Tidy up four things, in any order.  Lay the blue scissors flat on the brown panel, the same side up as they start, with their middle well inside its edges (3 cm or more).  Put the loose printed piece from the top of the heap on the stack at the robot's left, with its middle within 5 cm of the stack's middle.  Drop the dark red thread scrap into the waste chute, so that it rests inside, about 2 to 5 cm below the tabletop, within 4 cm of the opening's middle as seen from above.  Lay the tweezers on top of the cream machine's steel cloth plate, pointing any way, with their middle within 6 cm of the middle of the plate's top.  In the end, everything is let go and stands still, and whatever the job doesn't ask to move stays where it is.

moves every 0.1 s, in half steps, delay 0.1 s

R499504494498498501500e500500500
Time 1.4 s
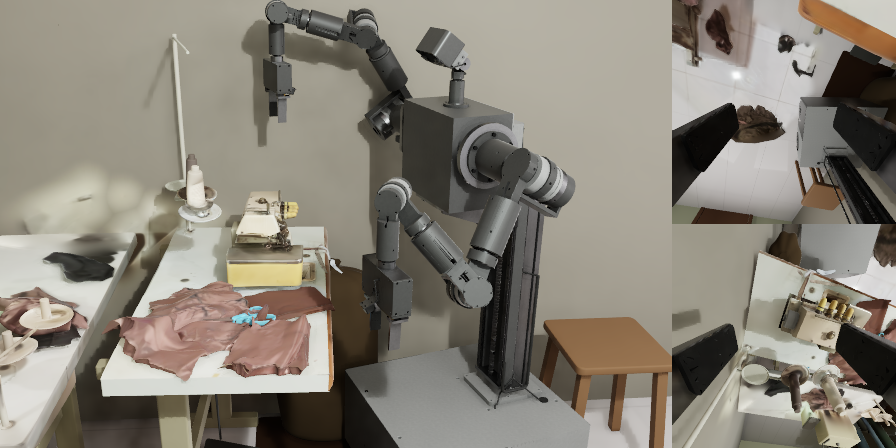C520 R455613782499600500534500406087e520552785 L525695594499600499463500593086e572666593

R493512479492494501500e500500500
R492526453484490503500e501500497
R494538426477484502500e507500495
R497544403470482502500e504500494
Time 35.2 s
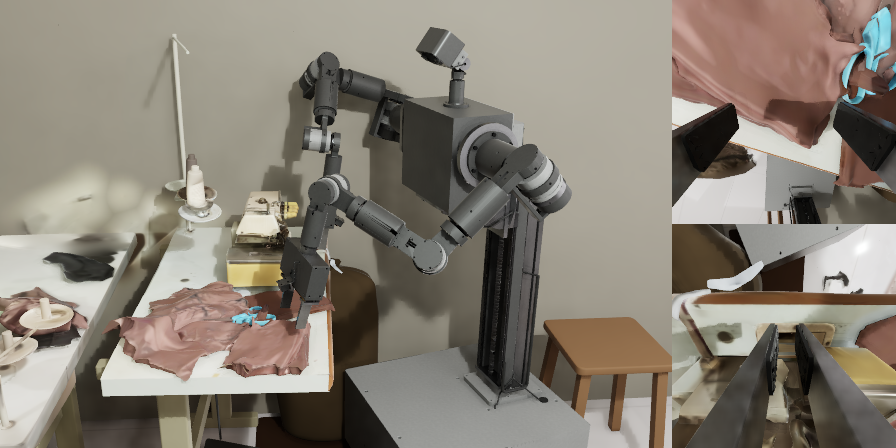C520 R488696731487599499504500400014e491574780 L472697625476597500458490590086e548652607

L496498502
hold
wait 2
L484502507499500503500e494496507
L446508526498502510500e483490527
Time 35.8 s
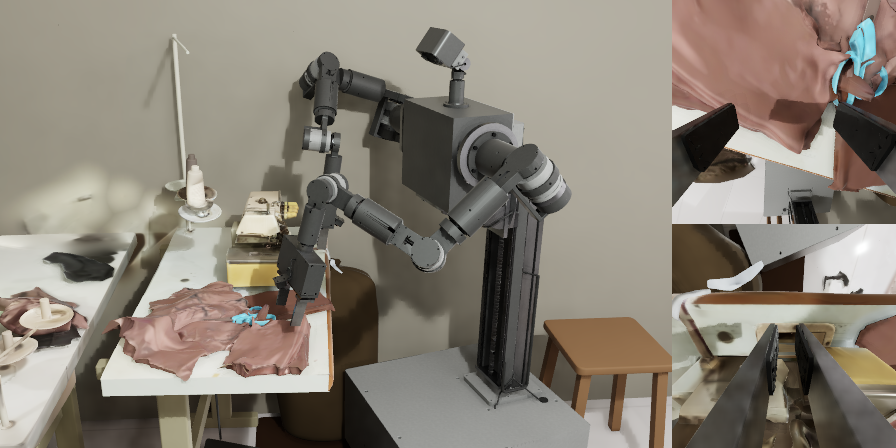C520 R488696731487599499504500400014e491574780 L469697625475597499458490590086e546650611

L405510548494508520500e474484551
L387508561489512525500e471478563
L387502565485514526500e471472569
L406494559486516523500e478474560
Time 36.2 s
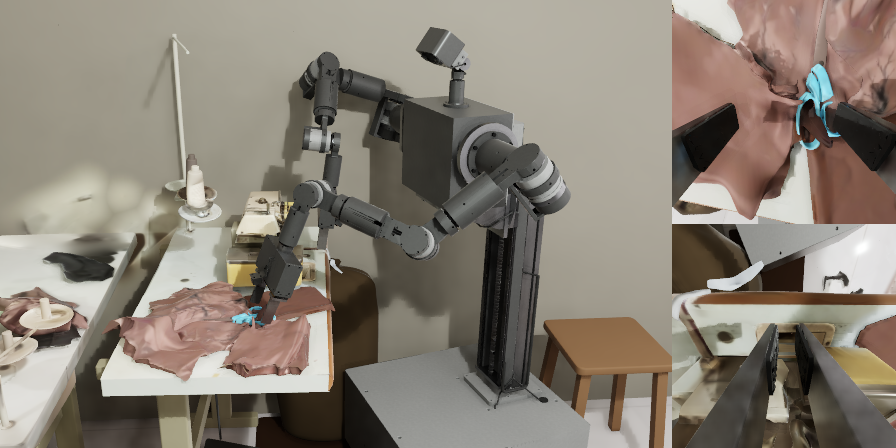C520 R488696731487599499504500400014e491574780 L447699637458591494467491594086e542646620

L445494539491512515500e489486535
L479496518496504506500e497496512
hold
hold
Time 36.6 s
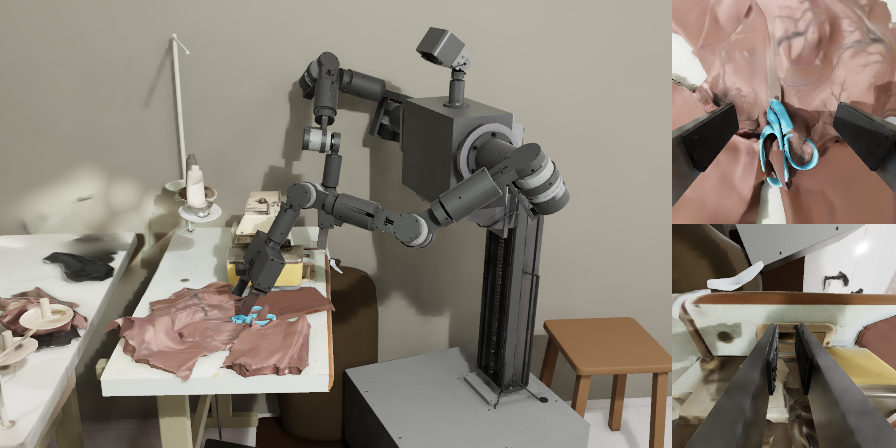C520 R488696731487599499504500400014e491574780 L439698642452588493472492596086e539643627

hold
hold
L498508496500500500460
L495516493500500500460
L495518493500500500479
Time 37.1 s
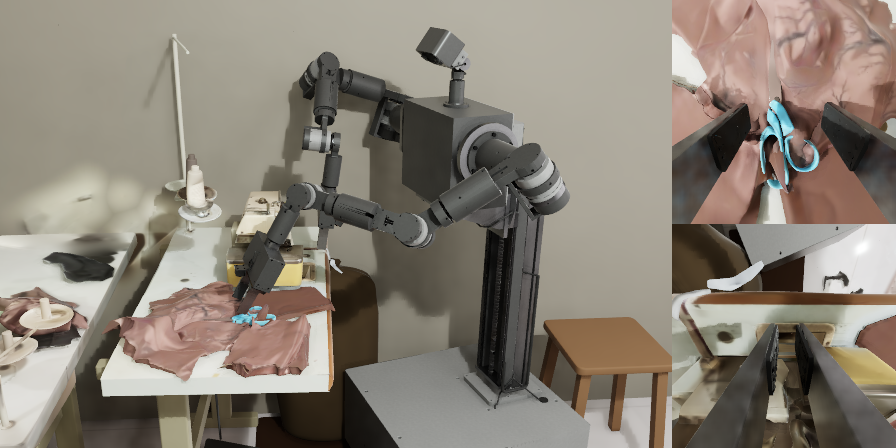C520 R488696731487599499504500400014e491574780 L439699642452587493472492596057e539643626

L494514496500500500492e497488484
L496512495e496486482
L494510492
L496510495
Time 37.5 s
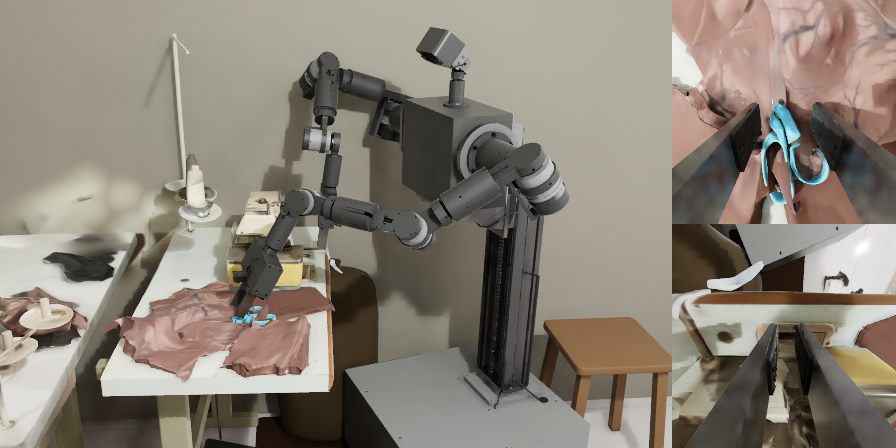C520 R488696731487599499504500400014e491574780 L438702640452587493472493596044e539642625

L497508497
L499510498
L499510498
L499508498
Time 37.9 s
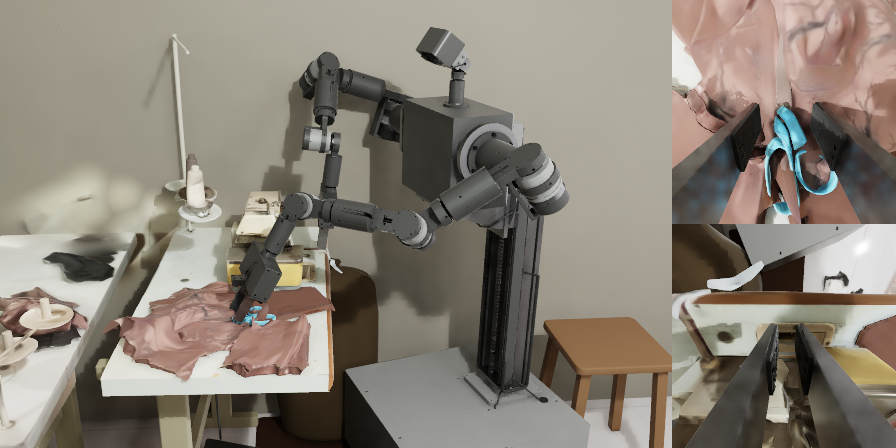C520 R488696731487599499504500400014e491574780 L437704639452587492472493596044e539641625

L500508500e499496492
L501506502e499496492
L500508500
L499506498
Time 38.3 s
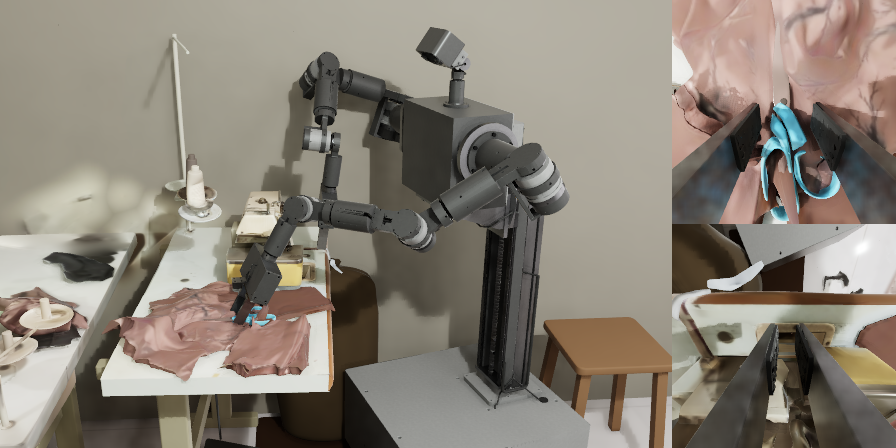C520 R488696731487599499504500400014e491574780 L437706640452587493472493596044e539641624

L500504500
L500504500
L500504500
L500506500
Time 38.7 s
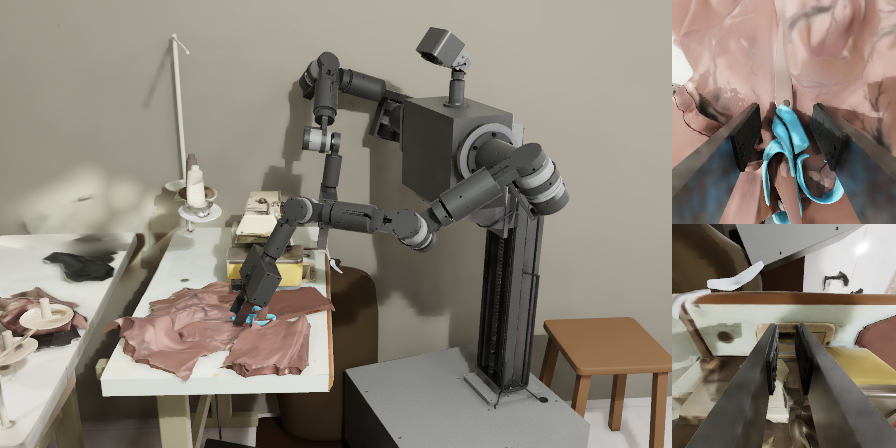C520 R488696731487599499504500400014e491574780 L437706640452587493472492596044e539641624

L500506500
L500504500
L500504500
L500506500
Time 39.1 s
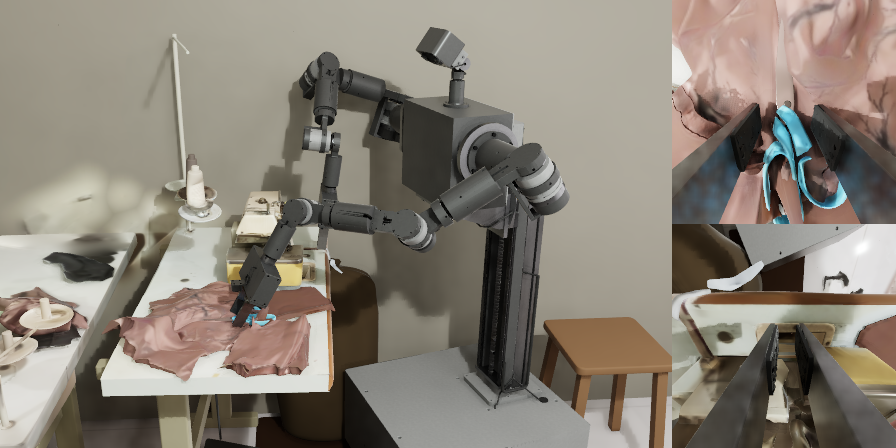C520 R488696731487599499504500400014e491574780 L437707639452587493472493596044e539641625

L500506500
L500504500
L500502500500500500460
L500502500500500500460
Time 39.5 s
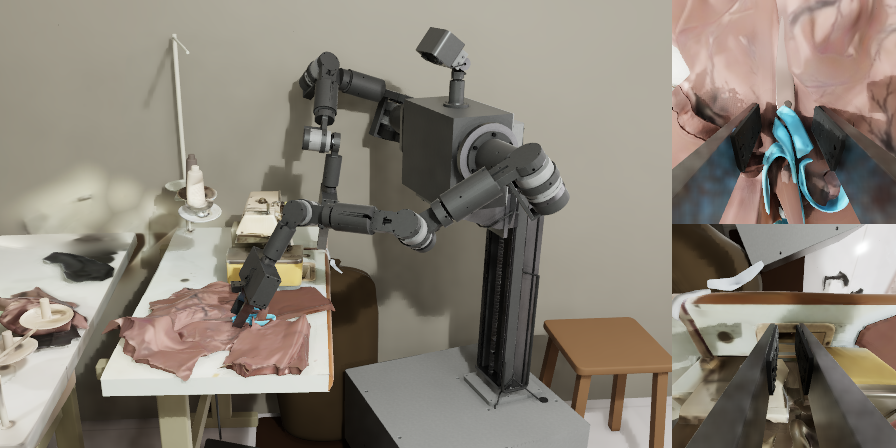C520 R488696731487599499504500400014e491574780 L436708639451587492472493596026e539641625

L500502500500500500475
L501502502500500500475
L500500500500500500475
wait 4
L503488501
L503476501
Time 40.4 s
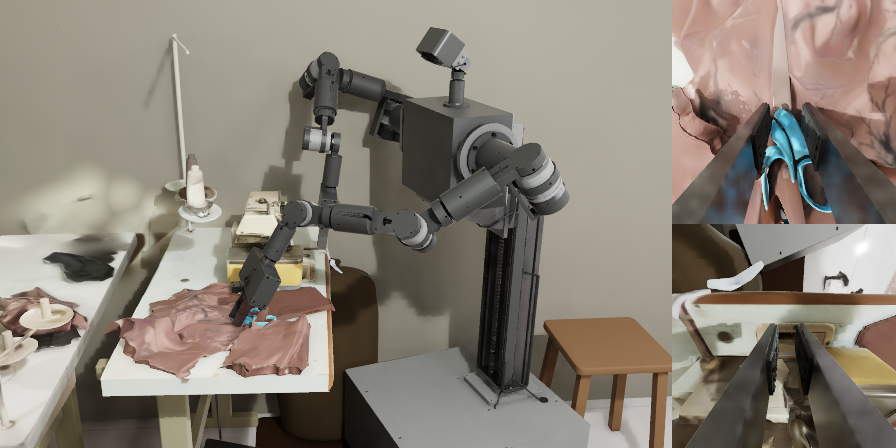C520 R488696731487599499504500400014e491574780 L437707639452587492472493596026e539641624

L503472501
L504472500
L503472501
L502472499
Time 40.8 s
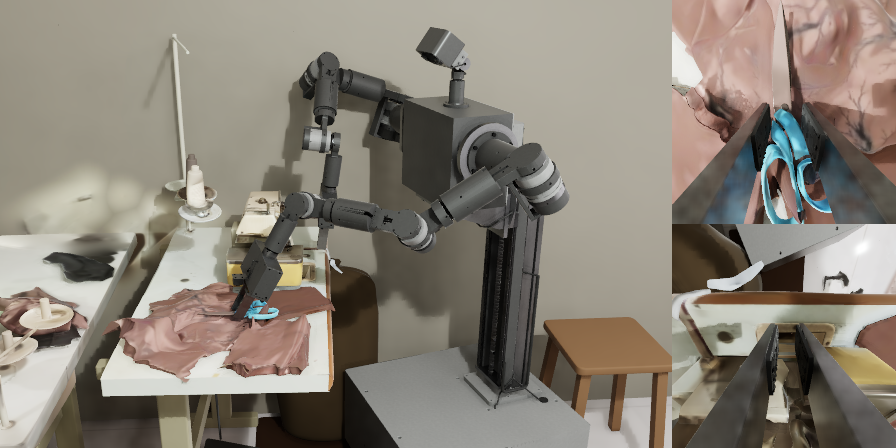C520 R488696731487599499504500400014e491574780 L438703640452587493472493596026e539641623

L502472499
L502478499
L500490500
hold
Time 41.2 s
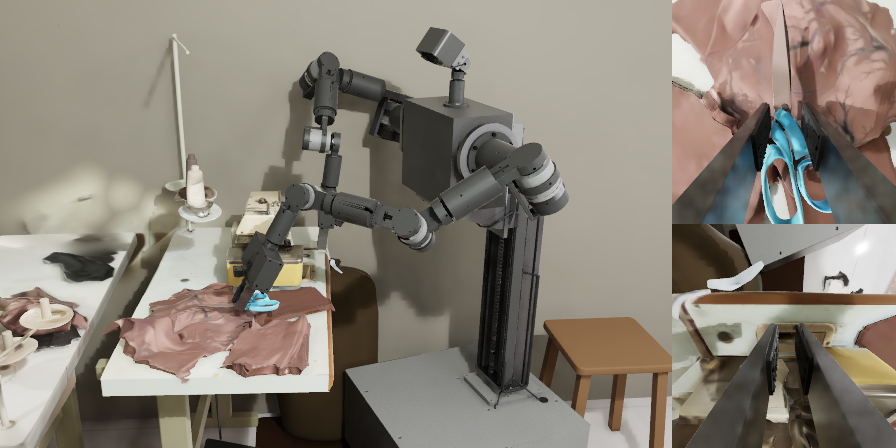C520 R488696731487599499504500400014e491574780 L438698640452587493472493596026e539640622

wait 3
L508502509500502500490e502508499
L528510534496510495490e506522504
L552520563494518492490e511536515
L571522582493524490490e517550519
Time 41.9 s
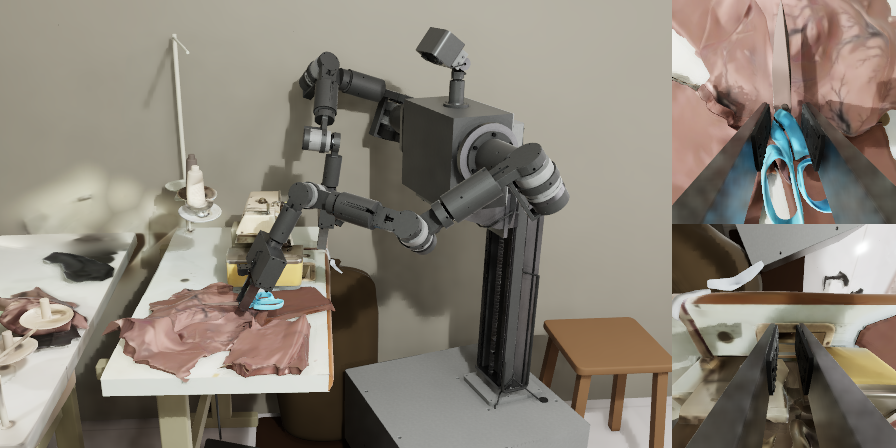C520 R488696731487599499504500400014e491574780 L442699645453588493477495597026e540643623

L588522586493528488490e522556521
L593516582493526490490e525556522
L585510565496522491490e524548520
L570504550497518493490e521540517
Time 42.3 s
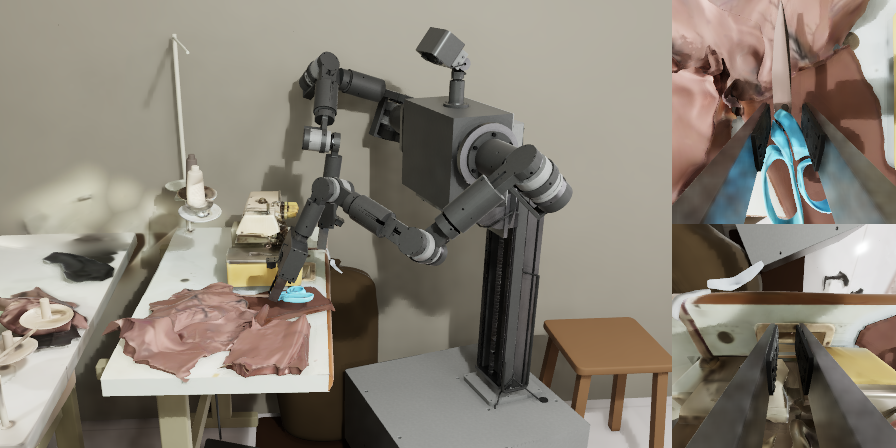C520 R488696731487599499504500400014e491574780 L460702662459591497496501600026e544653627

L543502529498510496490e514524511
L518500512e506510504
hold
hold
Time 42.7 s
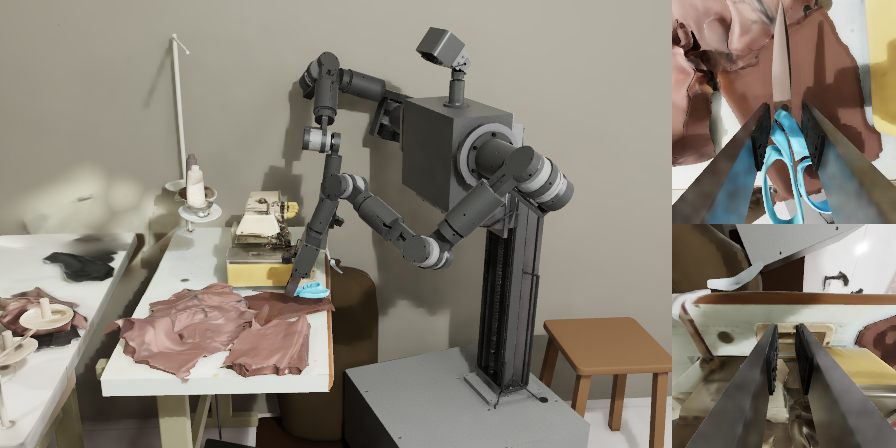C520 R488696731487599499504500400014e491574780 L468702668461592499502502600026e546658629

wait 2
L500508500
L500514500
L500514500
L499512498
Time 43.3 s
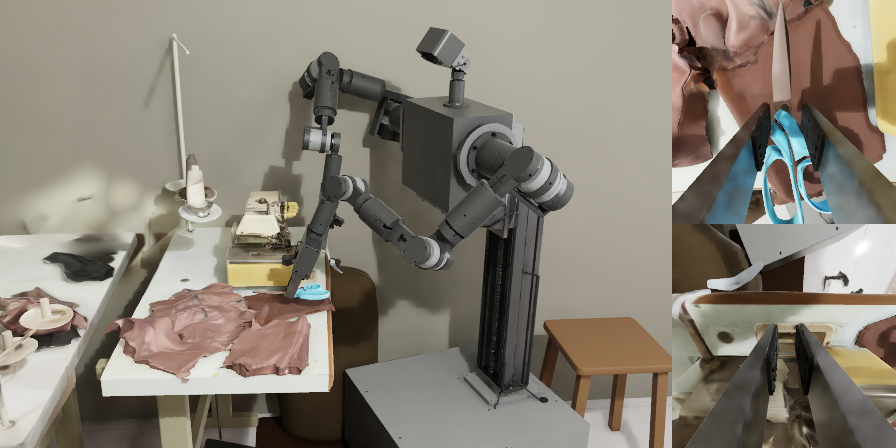C520 R488696731487599499504500400014e491574780 L468704668461592499502502600026e547658629

L500512500
L500510500
L500508500
L499508498
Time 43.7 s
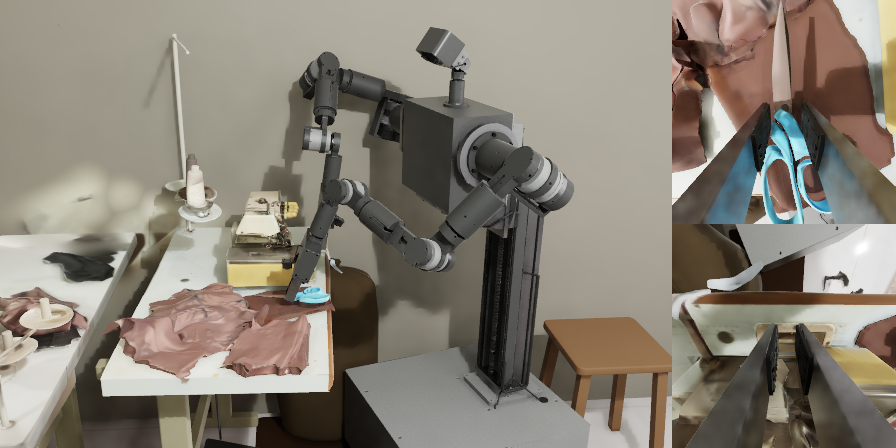C520 R488696731487599499504500400014e491574780 L468706668461592499502502600026e547659629

L500508500
L500508500
L500506500
L500506500
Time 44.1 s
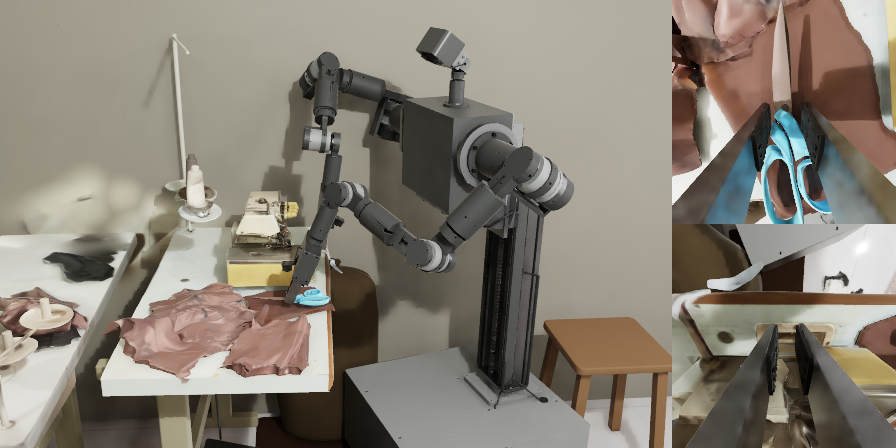C520 R488696731487599499504500400014e491574780 L468708668461592499502502600026e548660629

L500506500
L499504498
L500504500
L500504500
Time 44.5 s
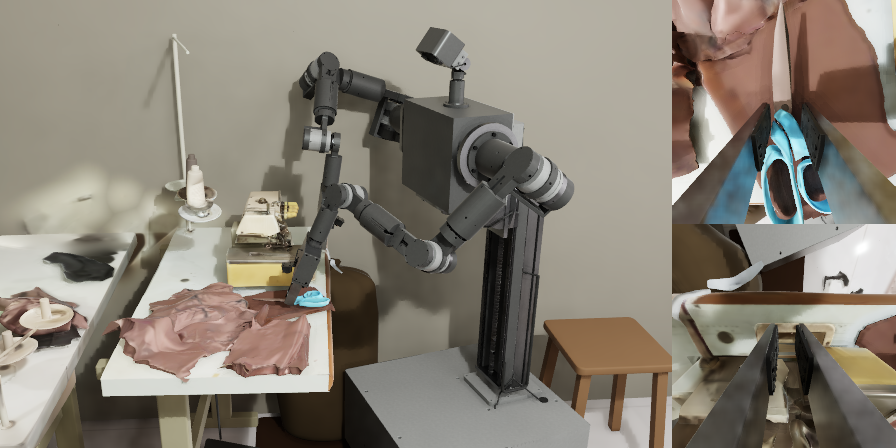C520 R488696731487599499504500400014e491574780 L468709668461592499502502600026e548660629

L500506500
L500506500
L500504500
L500504500
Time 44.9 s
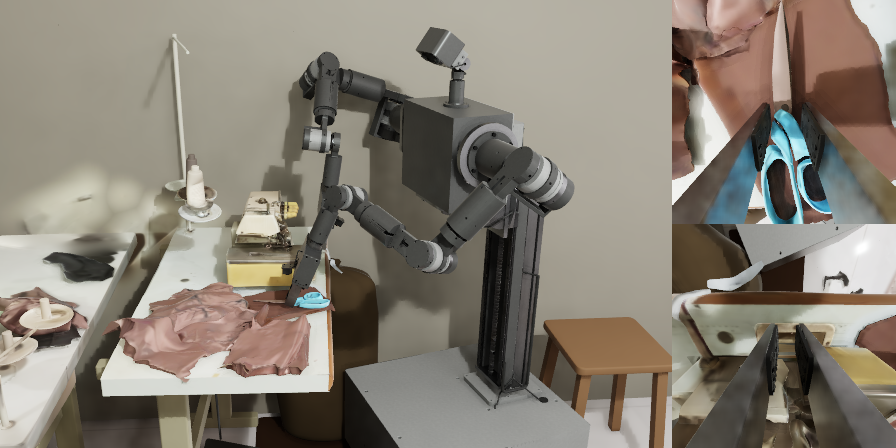C520 R488696731487599499504500400014e491574780 L468710668461592499502502600026e548661629

L500506500
L500504500
hold
hold
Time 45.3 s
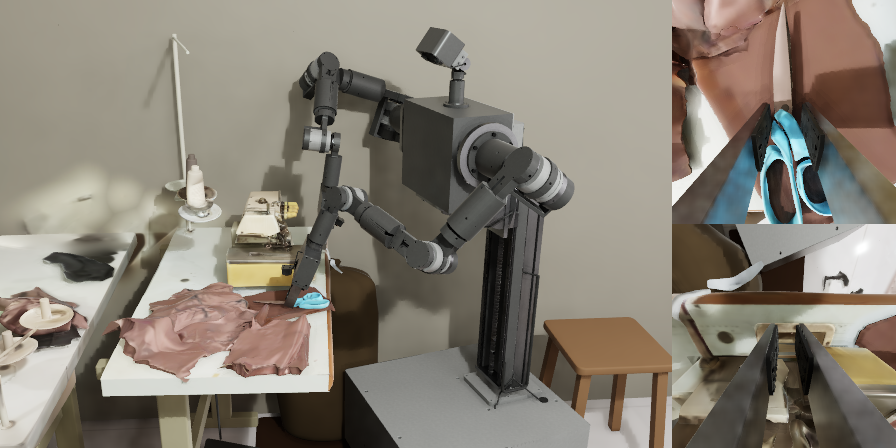C520 R488696731487599499504500400014e491574780 L468710668461592499502502600025e548661629

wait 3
L500502500500500500522
L500502500500498500522
L500500500500500500511
hold
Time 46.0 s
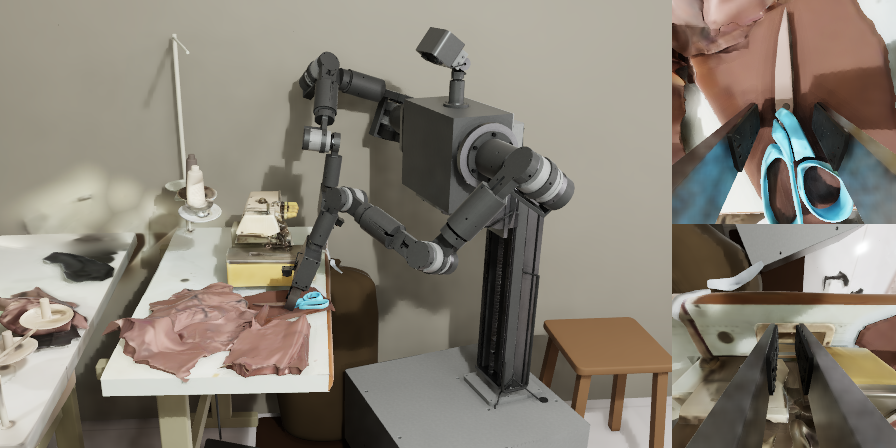C520 R488696731487599499504500400013e491574780 L468711668461592499502502600046e548661629

hold
hold
L500488500
L500476500
L500472500
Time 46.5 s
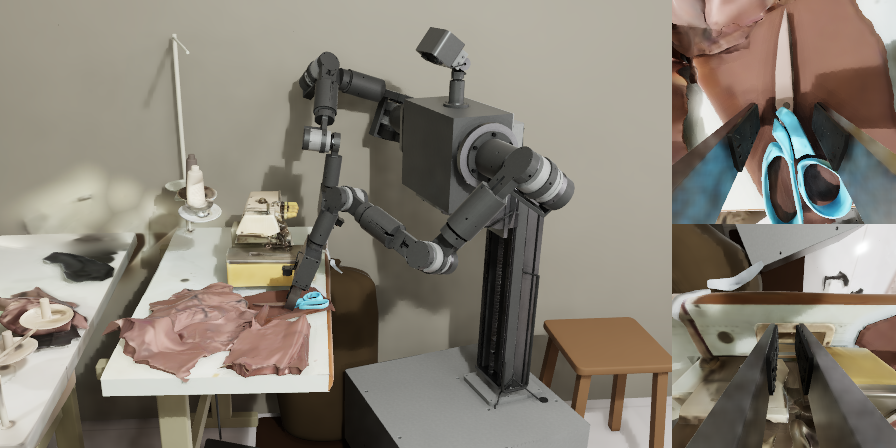C520 R488696731487599499504500400013e491574780 L468710667461592499502502600046e548661629

L500472500
L500472500
L500470500
L498482501
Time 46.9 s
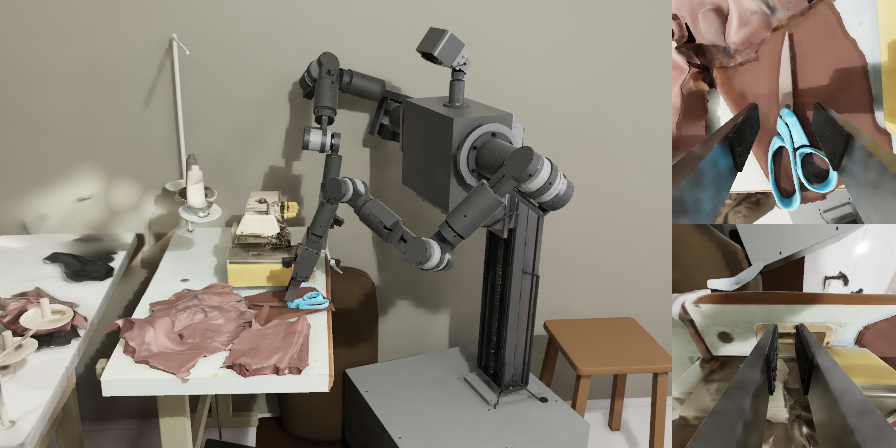C520 R488696731487599499504500400013e491574780 L468704667461592499502502600046e547659629

L498496501
hold
hold
L488498497503494501500e498496501
L451494487508482508500e491484504
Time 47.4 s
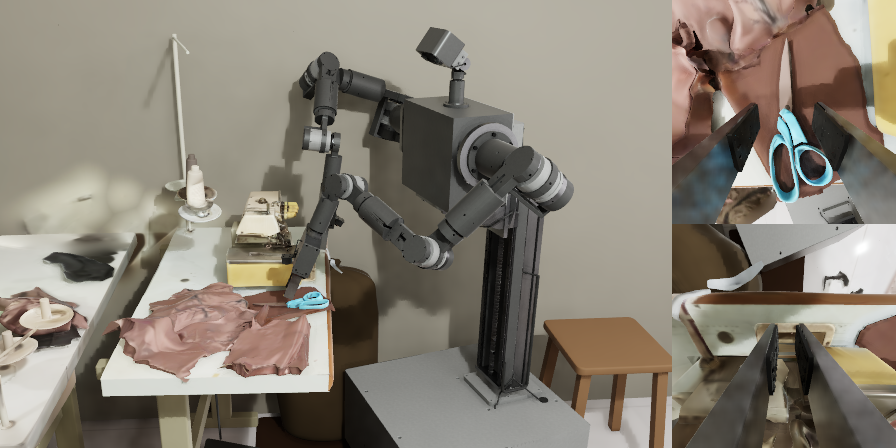C520 R488696731487599499504500400013e491574780 L467702667461592499500502600046e545656629

L413490477513468514500e481470506
L397486469516462517500e477460508
L397484464516464517500e478458510
L413484466514470516500e482462510
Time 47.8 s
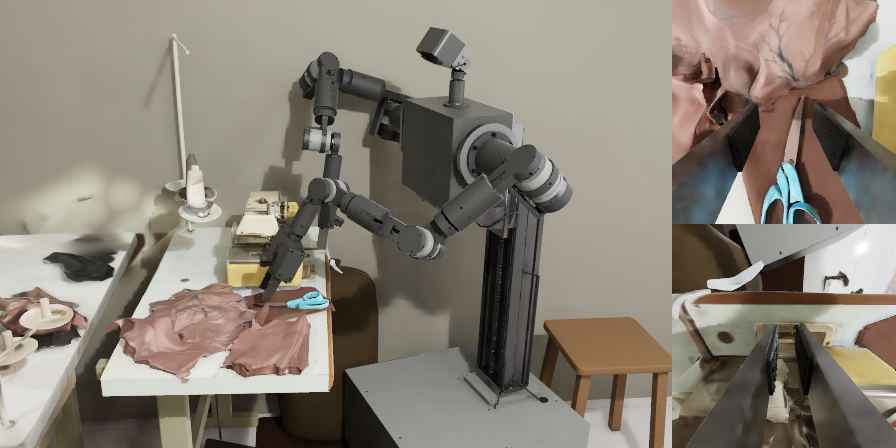C520 R488696731487599499504500400013e491574780 L447701661452587497475489596046e542651631

L450488480508482509500e489478505
L482494493504492505500e496490502
L497498499
hold
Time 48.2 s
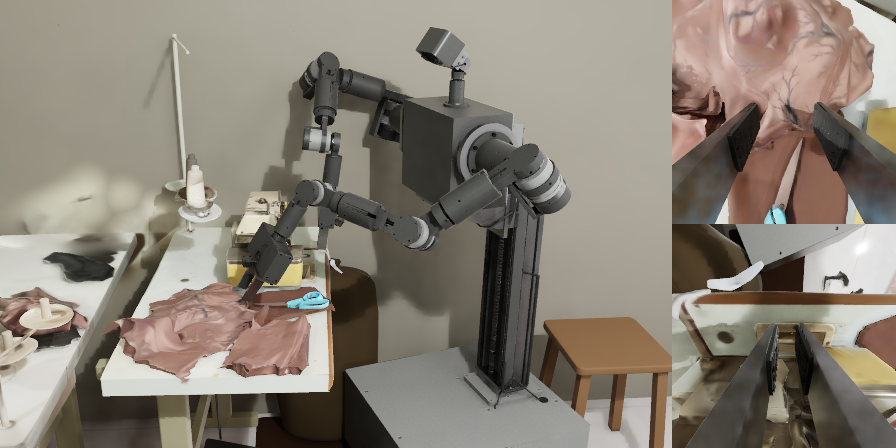C520 R488696731487599499504500400013e491574780 L440698658447585497468483593046e540647632

hold
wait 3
L496504500
L493508499499502498500
L495510498
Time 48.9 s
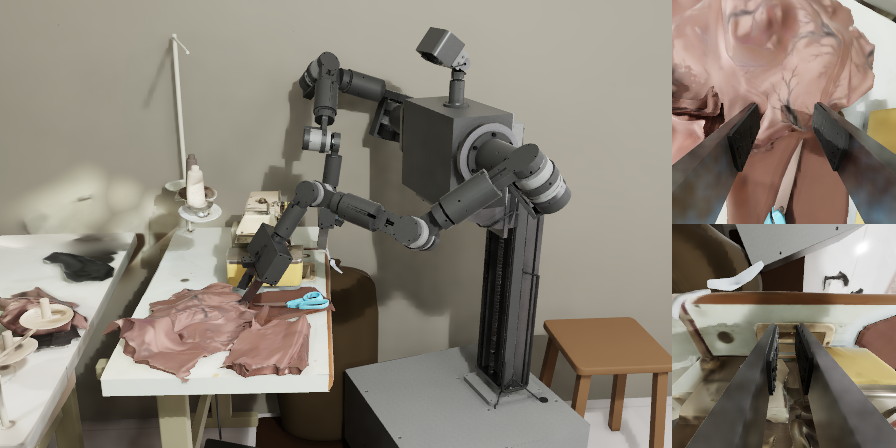C520 R488696731487599499504500400013e491574780 L440700658448585497467484593046e540646632

L493508499e492480491
L495506498e491478489
L495504498499502498500
L495506498
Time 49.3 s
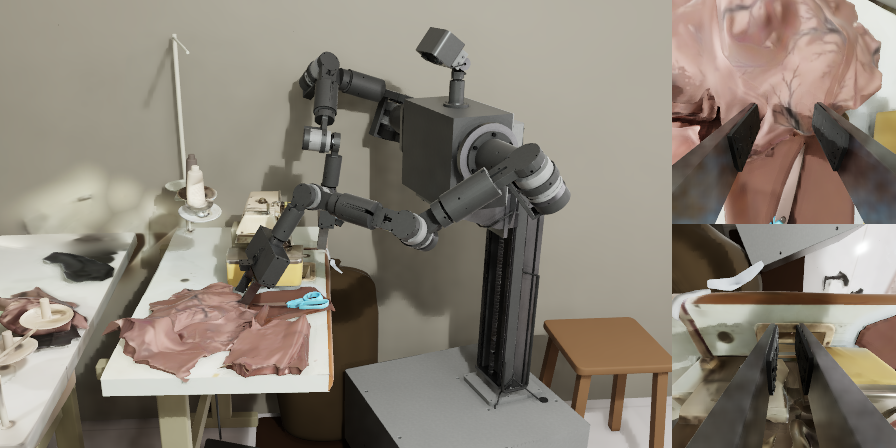C520 R488696731487599499504500400013e491574780 L439701657448586497468484593046e539644631

L497506497
L498504501
L500504500
L500506500
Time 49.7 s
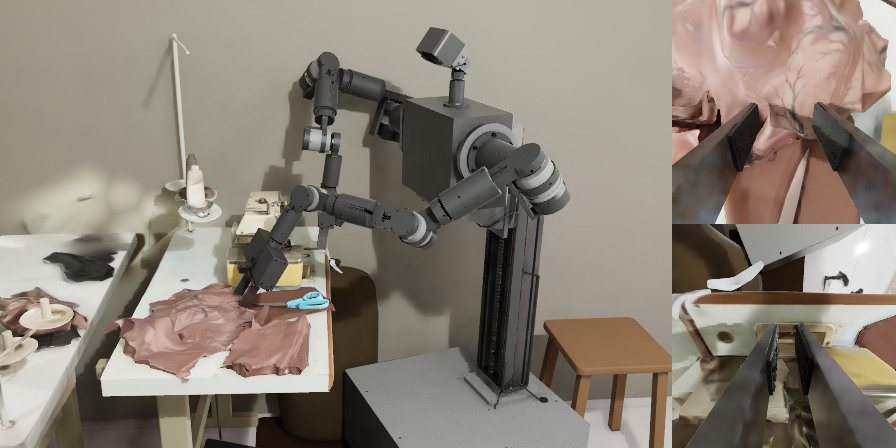C520 R488696731487599499504500400013e491574780 L438702657449586497468485594046e539643631

L500506500
L498504501
L498504501
L500504500
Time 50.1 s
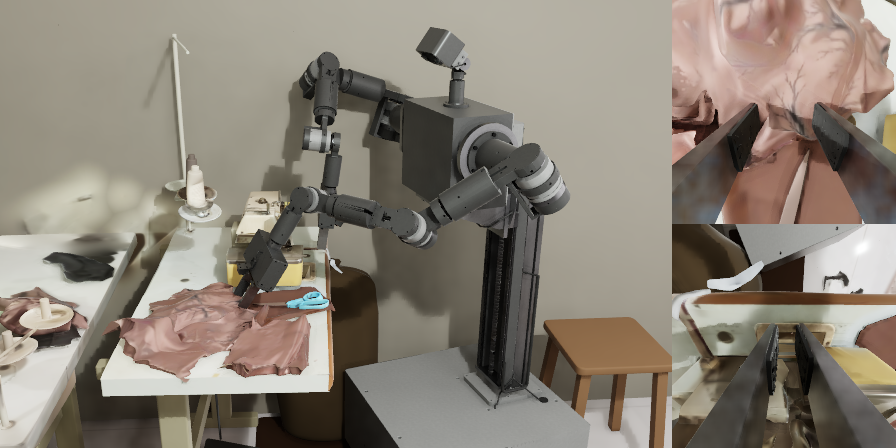C520 R488696731487599499504500400013e491574780 L438703657449586497468484594046e539643631

L500504500
L499504498
L500506500
L500506500
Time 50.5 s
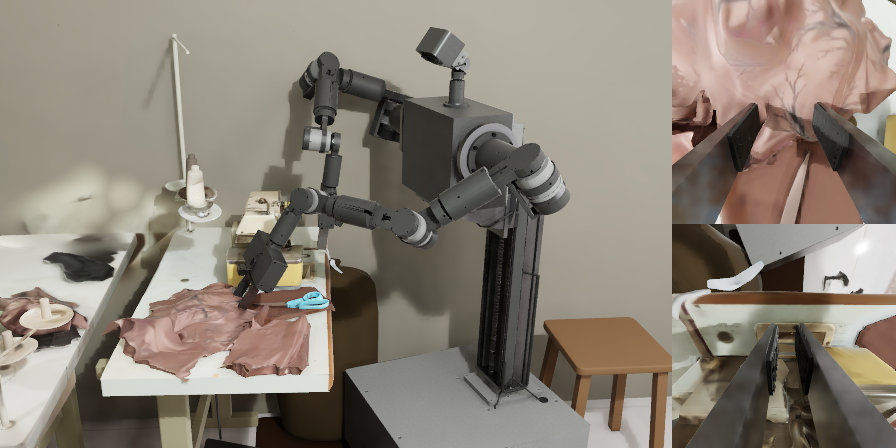C520 R488696731487599499504500400013e491574780 L437704657449586497468484593046e539643631

L500506500
hold
L500500500499500498460
L500500500499500498460
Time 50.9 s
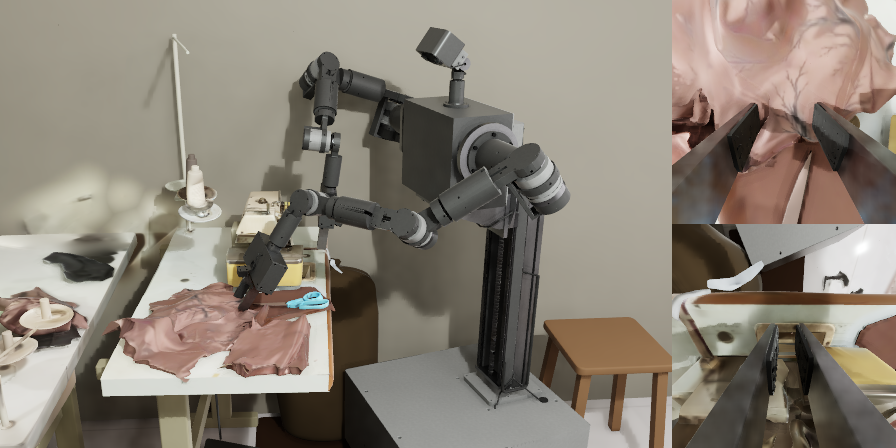C520 R488696731487599499504500400013e491574780 L438705657449586497468485594035e539643632

L498498501500500500477
L499500498500500500489
L502502499500500500491
L501500502500500500491
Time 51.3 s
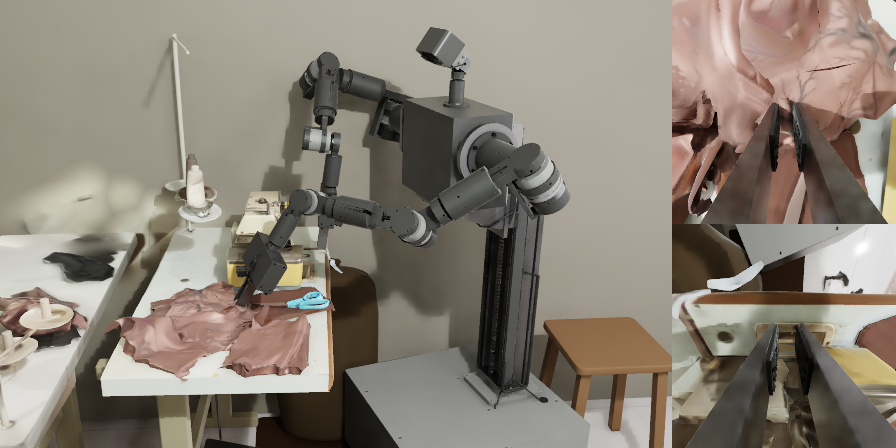C520 R488696731487599499504500400013e491574780 L437704656449586496468485593010e539642632

L500500500500500500491
hold
hold
hold
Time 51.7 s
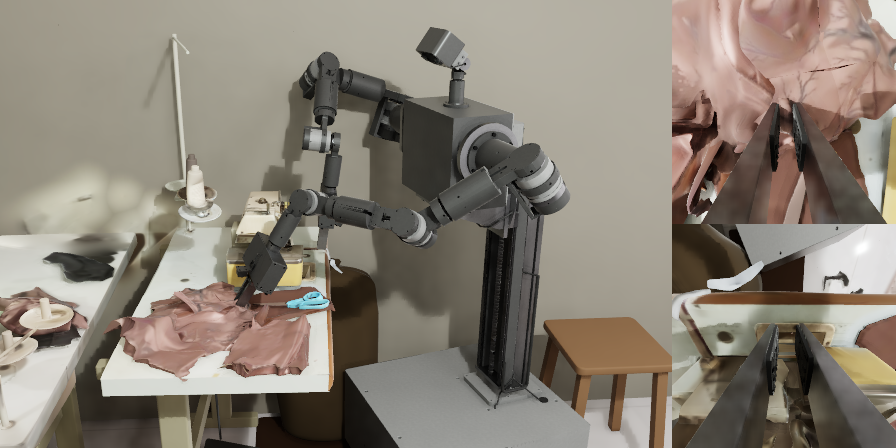C520 R488696731487599499504500400013e491574780 L437705656449586496468485593010e539643632

hold
hold
hold
hold
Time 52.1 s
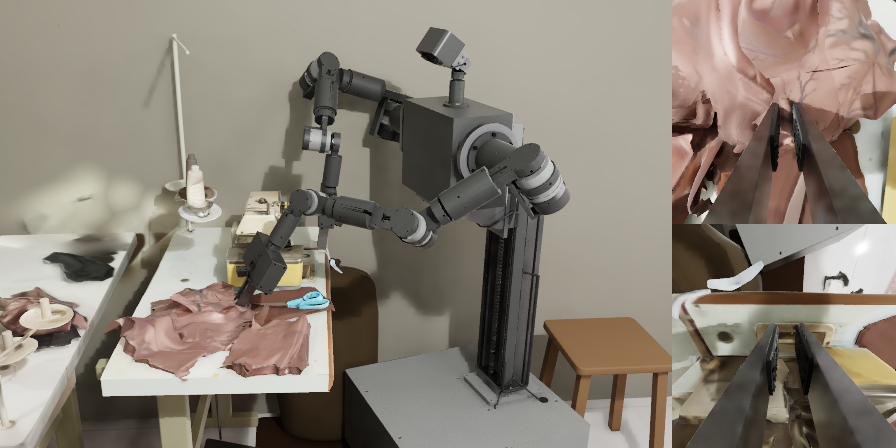C520 R488696731487599499504500400013e491574780 L437704656449586496468485593010e538642632

L496478491500498500491e496490495
L493420468503488501491e489464485
L493356449505480502492e484438474
L500324441505478502492e483424472
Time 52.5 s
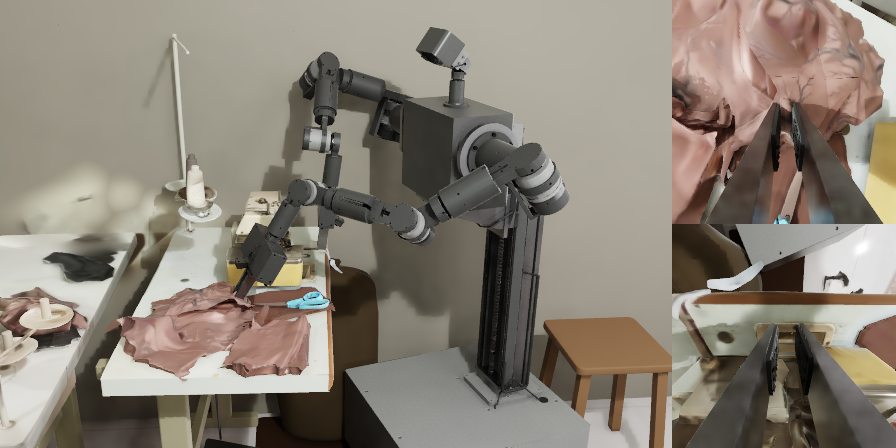C520 R488696731487599499504500400013e491574780 L437694653449586495463484592009e537638630

L508334448505482502492e487426475
L511392471505488502492e495452483
L506454489503494501492e499480492
L501492497
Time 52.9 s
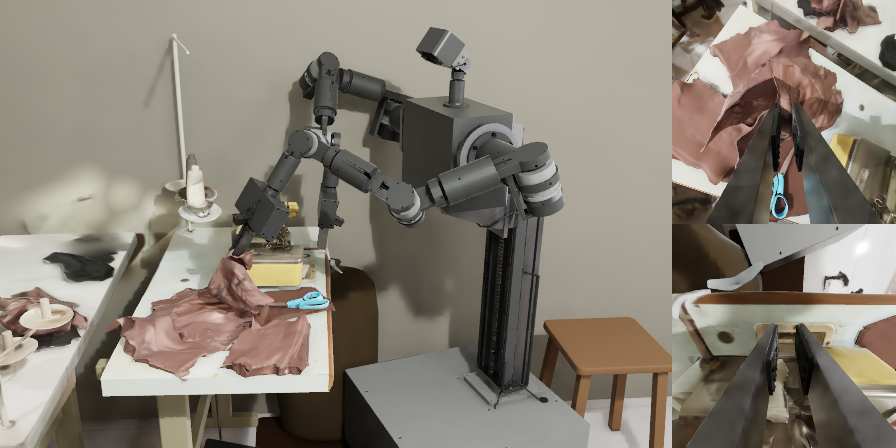C520 R488696731487599499504500400013e491574780 L438666645449585493454480587008e535626626

hold
hold
hold
hold
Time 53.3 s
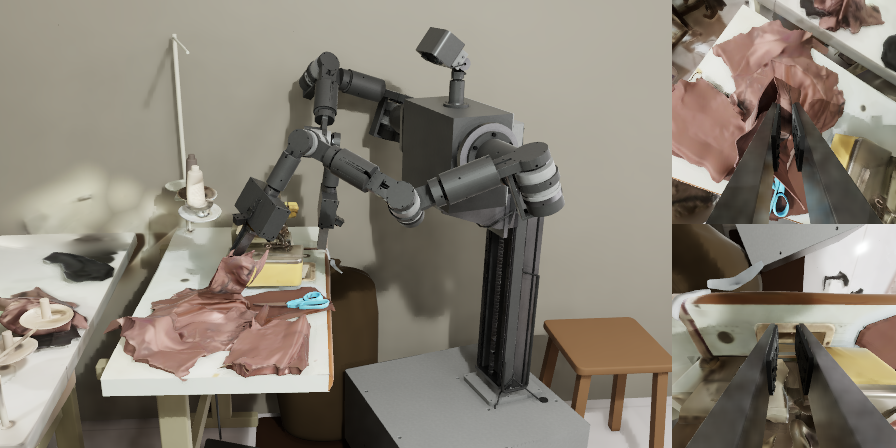C520 R488696731487599499504500400013e491574780 L438666644449586492453480586008e535626624

L499500457501492502493e504510483
L501506358503476501493e512524453
L514514284502462499493e520532432
L521514318500466500493e518526446
